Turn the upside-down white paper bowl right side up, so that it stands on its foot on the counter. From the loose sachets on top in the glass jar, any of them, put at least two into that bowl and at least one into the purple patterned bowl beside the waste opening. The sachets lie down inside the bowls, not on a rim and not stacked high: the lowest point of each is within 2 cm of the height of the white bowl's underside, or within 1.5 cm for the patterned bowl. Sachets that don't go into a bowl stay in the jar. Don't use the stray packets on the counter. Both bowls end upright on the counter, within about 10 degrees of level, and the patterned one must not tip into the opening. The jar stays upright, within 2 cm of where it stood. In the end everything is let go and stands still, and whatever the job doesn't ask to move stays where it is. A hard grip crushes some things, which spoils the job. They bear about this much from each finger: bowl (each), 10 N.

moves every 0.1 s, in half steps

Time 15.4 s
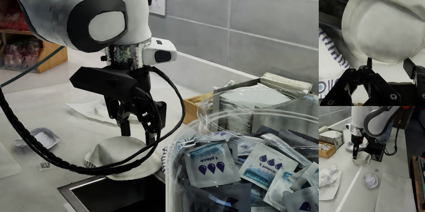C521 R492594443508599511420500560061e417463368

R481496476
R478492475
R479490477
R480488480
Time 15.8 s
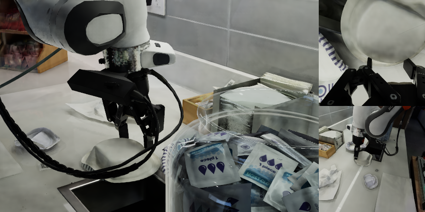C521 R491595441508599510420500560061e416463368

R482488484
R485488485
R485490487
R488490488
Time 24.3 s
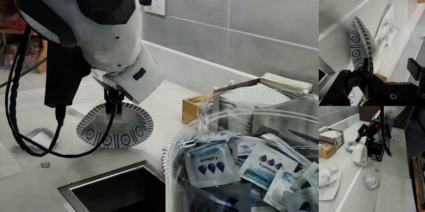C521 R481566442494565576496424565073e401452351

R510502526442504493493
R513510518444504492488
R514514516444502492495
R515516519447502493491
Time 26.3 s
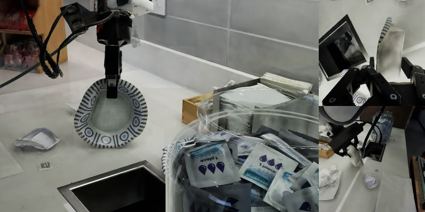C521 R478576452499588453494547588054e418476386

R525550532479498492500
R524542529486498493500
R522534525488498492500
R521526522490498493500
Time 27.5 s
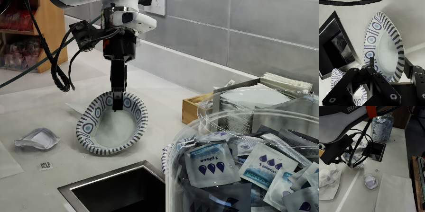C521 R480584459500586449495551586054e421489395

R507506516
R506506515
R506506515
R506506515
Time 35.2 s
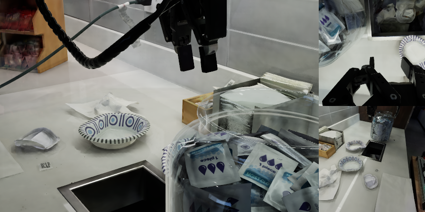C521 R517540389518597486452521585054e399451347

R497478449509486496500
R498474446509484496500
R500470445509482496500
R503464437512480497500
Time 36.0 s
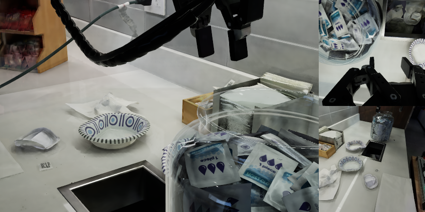C521 R522531371519598496443514581054e394450341

R517478425512480497500
R519486419512480497500
R516496423510482498500
R510500448505486498500
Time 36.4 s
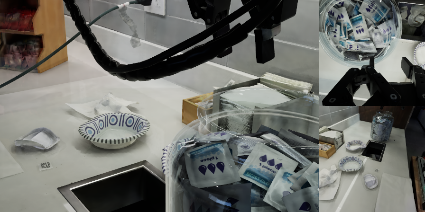C521 R526528357519598504436509576054e394450339

R509506461505488498500
R509510472504488498500
R510512474504488498500
R511514471504490498500
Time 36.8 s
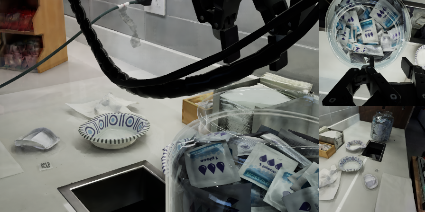C521 R527528351519598508433508574054e395450338

R511512475504492498500
R509512481501494497500
R509510485501494497500
R508510488501494497500
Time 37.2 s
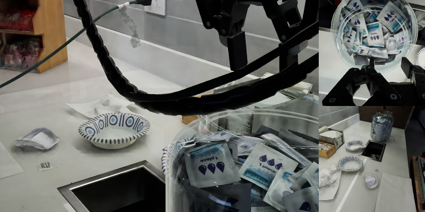C521 R528528347519598510431506572054e396450338

R508510488501494497500
R507510486
R505510491
R503508497
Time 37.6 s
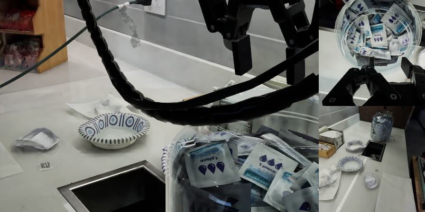C521 R529529345519598511430506571054e397450338

R503508501
R502506504
R502508504
R502508504
R502508504
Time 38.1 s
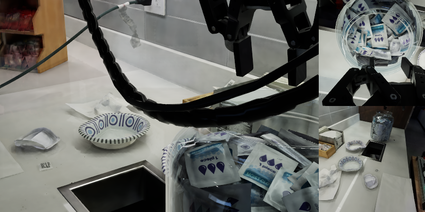C521 R529529344519598511429506571054e397450338

R500506504
R497504503
R497502503
R496502502
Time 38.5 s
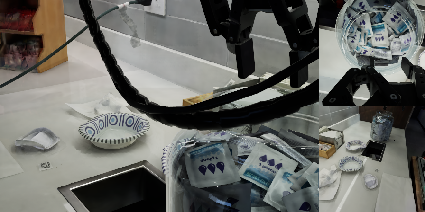C521 R530530345520597510429507570054e398450338

R496502500
R496500500
R496498500
R496496502
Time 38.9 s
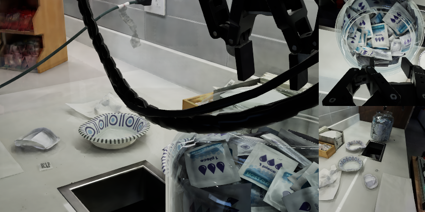C521 R530530345520597510429507570054e398450338

R496496502
R496496502
R496498502
R496498500
hold
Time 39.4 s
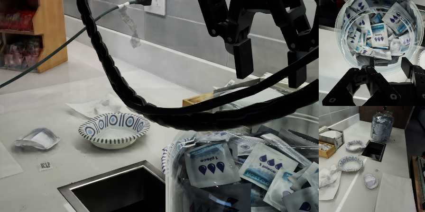C521 R530530345520597511429507570054e397450338

hold
hold
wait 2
R503518492496490511500
R506534484489478520500
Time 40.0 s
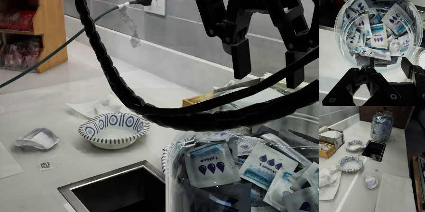C521 R528530345519598511427506568054e398450338

R512550477484470529500
R523554472481470530500
R528544474483476525500
R527538477485486520500
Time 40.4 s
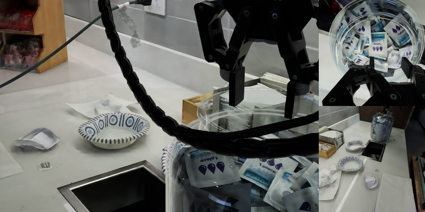C521 R528538344506600507418501558054e405452340

R523532479489492514500
R517524479490496511500
R513520481491498509500
R510518483491498509500
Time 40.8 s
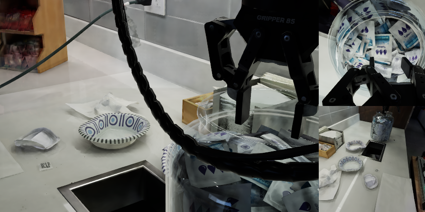C521 R530542343502600505417499556054e410454342

R510516483491498509500
R510518483491498509500
R510516483491498509500
R510510483492498506500
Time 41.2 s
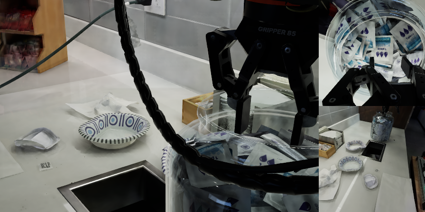C521 R530545343500600505417498555054e411455342

R510504483492500506500
R510500483491500504500
R510498483491500504500
R508498483491500504500
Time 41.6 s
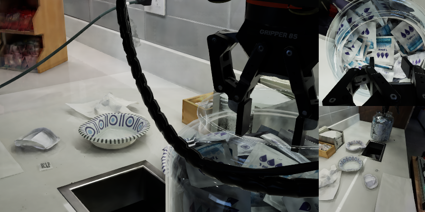C521 R530545342500600504416498555054e412455343

R507500486493500503500
R507502490
R505502496
hold
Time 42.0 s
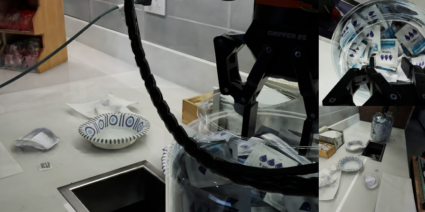C521 R531545340498600501416498554054e414456343

hold
R497498503
R497498503
R497498503
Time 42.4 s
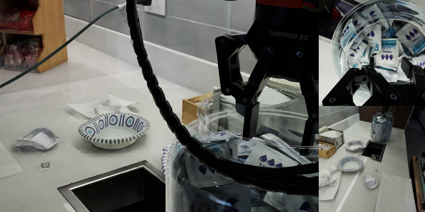C521 R531545340498600501416498554054e414456343

R496498502
R496498502
R496498502
R496498502
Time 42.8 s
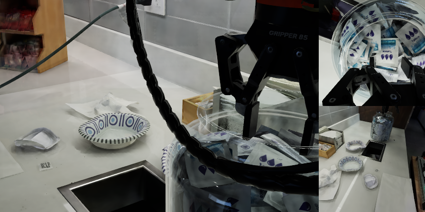C521 R531545341498600501416498555054e414456343

R496498502
hold
hold
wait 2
R496502500
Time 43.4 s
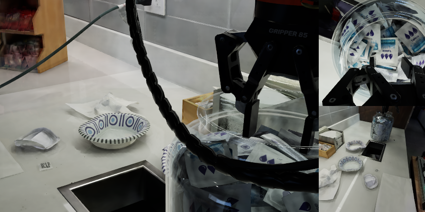C521 R531545341499600501416498555054e414456343

R496502500
R496502500
hold
hold
hold
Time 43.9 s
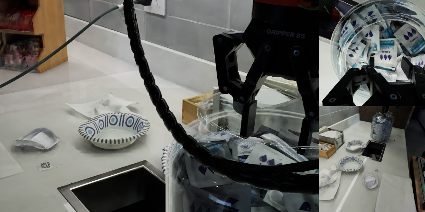C521 R530545341498600501416498555054e414456343

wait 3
R503512501
R504524500
R504532500
R508534499
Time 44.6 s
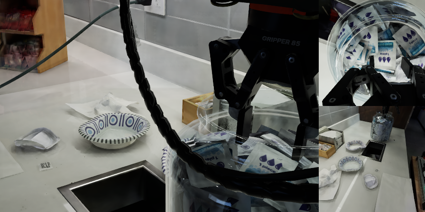C521 R529547341497600501416497555054e414456343

R511532500
R513524501
R516524502
R518524501
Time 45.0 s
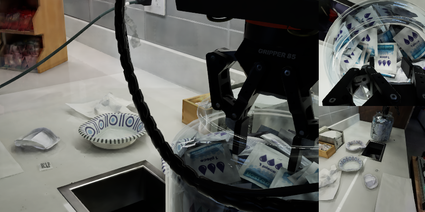C521 R529550341497600501417497555054e414456343

R518528501
R518530501
R516528502501500497460
R516528502502500499460
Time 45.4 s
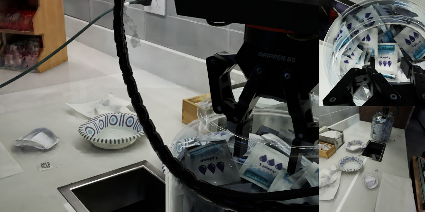C521 R529551341498600501417498555046e414456343

R516526502502500499460
R518522501502500499460
R516522502502500499468
R515524500500500500477
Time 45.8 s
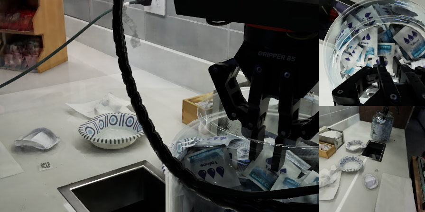C521 R529550341498600501417498555019e413456343

R515528500500500500480
R515530500500500500482
R515530500500498500483
R515530500500498500483
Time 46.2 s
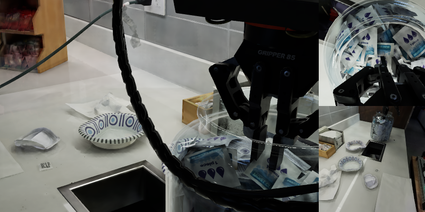C521 R529550341499600501417498555016e413456343

R515530500500498500484
R515530500
R515530500
R515530500
R515530500
R515530500
R515530500
R515530500
R515532500
R515532500
R515532500
R515532500
R515532500
R514522498
R515512495
R515504494
R516498491
R516492491
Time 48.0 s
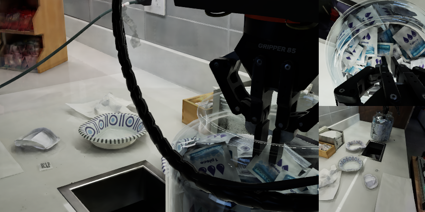C521 R529548341499600501417499556013e413455343

R517488490
R517484490499498503488
R519482489499498503489
R516476491500498504490
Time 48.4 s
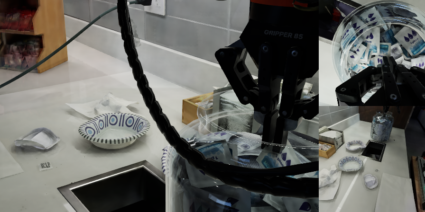C521 R530544340500600501417500556007e412455343

R515472494500498504492
R510464498500496504493
R509460500500496504495
R508470499
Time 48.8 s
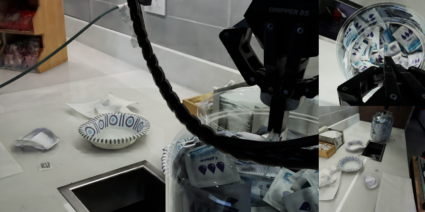C521 R531539340499600501417499556001e412455343

R510480498
R509490496
R509496496
R509498496
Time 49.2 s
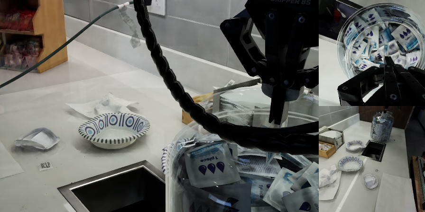C521 R531538340499600501417498556000e412455343

R509498496
R509500496
R511502495
R510504498
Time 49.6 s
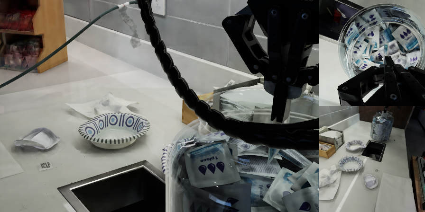C521 R531537339498600501417498555000e413455343

R506504499
R503502503
hold
hold
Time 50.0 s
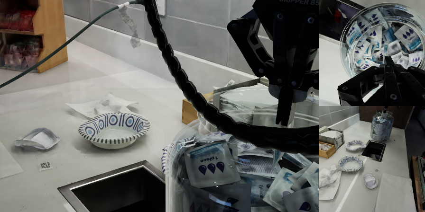C521 R532538339498600500416498555000e414456343

hold
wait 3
R496468506509500490499
R495436509514500478499
R495418513524500465499
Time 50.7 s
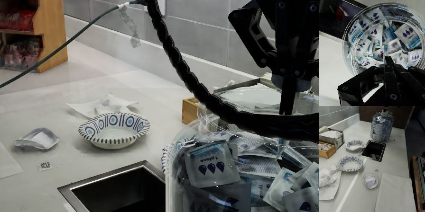C521 R533533339502600502416500554000e412455342

R489412516531500458499
R480428529533498457499
R473444543534498459499
R467468569526496471499
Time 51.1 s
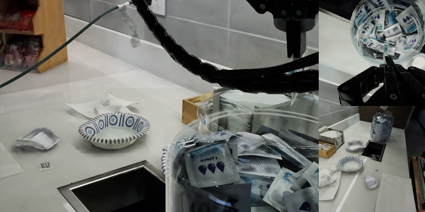C521 R533521342521596516416509554000e400451338

R465486590521494484499
R469498593516494493499
R476506598514494496499
R480510598512496497499
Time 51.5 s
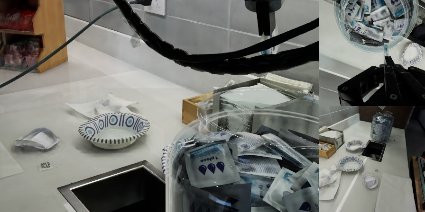C521 R529519354523595523414509550000e394449337

R479512601513498499499
R480520603511498504499
R481528600510498509499
R485532594508498512499
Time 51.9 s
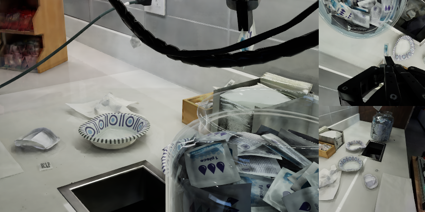C521 R527521369520594527411506546000e395450339

R490546590504498520499
R493556588502498525499
R502558589501498528499
R509562588500498529499
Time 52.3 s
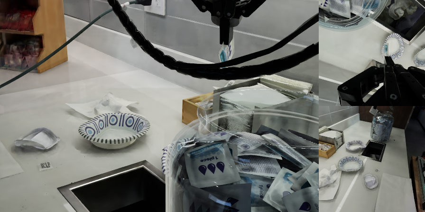C521 R523527379510596527409497542000e399451342

R511562589500498529499
R511562589498498529499
R512564587498498529499
R511566585495500528499
